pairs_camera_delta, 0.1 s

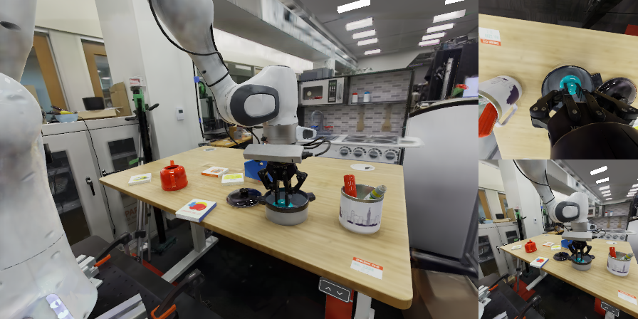R 121 116 579, 8 96 28, -87 -7 49, 26. Camera 331, -8 -96 -28

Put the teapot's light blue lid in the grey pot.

position x=+9 y=+10 z=+5 rotation rx=+0.1 ry=+0.0 rz=+0.0 grip=-26
